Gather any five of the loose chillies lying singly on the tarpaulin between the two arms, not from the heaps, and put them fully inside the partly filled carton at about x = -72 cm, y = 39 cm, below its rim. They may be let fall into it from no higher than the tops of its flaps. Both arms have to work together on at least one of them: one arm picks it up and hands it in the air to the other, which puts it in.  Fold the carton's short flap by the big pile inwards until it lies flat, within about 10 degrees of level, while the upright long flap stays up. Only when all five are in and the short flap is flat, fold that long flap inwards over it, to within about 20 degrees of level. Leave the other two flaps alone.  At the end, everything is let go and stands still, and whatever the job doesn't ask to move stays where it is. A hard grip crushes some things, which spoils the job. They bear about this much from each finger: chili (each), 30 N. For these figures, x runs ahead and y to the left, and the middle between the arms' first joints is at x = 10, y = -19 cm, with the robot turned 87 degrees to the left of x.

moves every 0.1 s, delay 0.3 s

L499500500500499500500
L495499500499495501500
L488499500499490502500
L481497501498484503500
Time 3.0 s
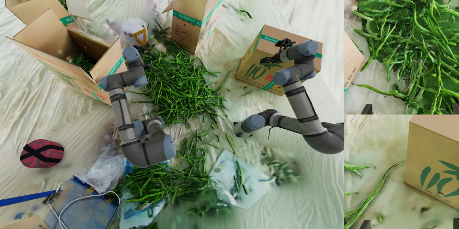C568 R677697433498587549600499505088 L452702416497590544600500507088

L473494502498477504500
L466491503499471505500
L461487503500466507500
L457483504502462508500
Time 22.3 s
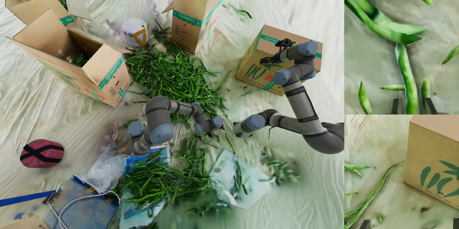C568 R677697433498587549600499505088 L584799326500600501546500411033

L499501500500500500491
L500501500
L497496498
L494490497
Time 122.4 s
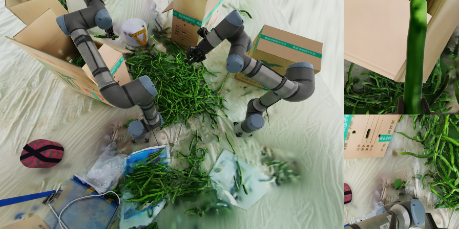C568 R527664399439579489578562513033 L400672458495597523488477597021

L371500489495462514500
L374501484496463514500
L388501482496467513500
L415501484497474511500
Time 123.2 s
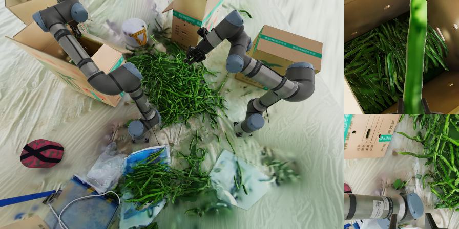C568 R527664399439579489578562513033 L343673455466594502440476576021

L496500499
L498500500
hold
hold
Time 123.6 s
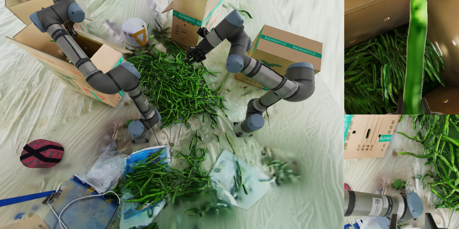C568 R527664399439579489578562513033 L339673454465594501437476574021

hold
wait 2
L501499500500500500512
L501499500500500500512
L501499500500500500512
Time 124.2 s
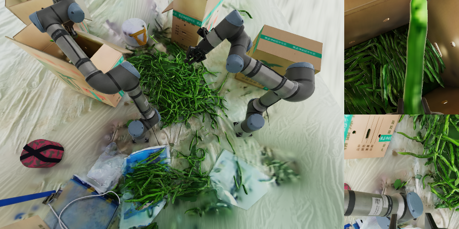C568 R527664399439579489578562513033 L339673454464593501437475574021

L501500500500500500512
L500500500500500500505
hold
hold
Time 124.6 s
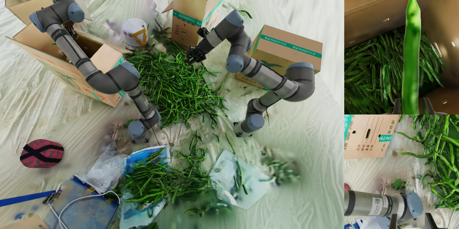C568 R527664399439579489578562513033 L339672454464593501437475574033

hold
hold
hold
L497488479500497500500
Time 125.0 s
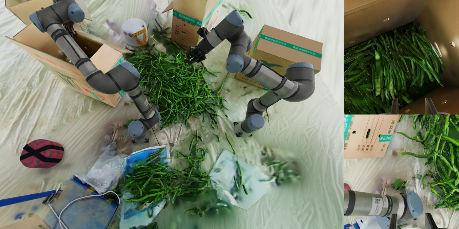C568 R527664399439579489578562513033 L339672454464593501437475574033

L494461428502489498500
L501428364504479497500
L503433374504480497500
L506449401503484498500
L523441379504480497500
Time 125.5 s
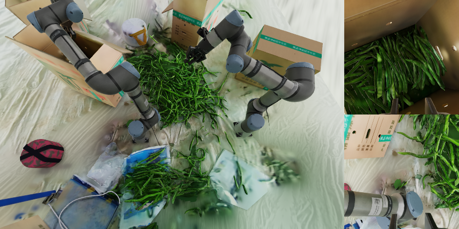C568 R527664399439579489578562513033 L337667444465594500433475570033

L521457408503485498500
L537448384504480498500
L532461412503484498500
L534466420503485498500
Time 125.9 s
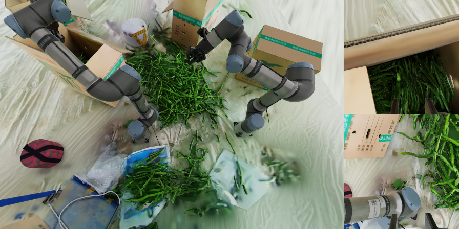C568 R527664399439579489578562513033 L339652415467594497422475558033

L526477446502490499500
L518485466502494499500
L511491481501497500500
L506496491
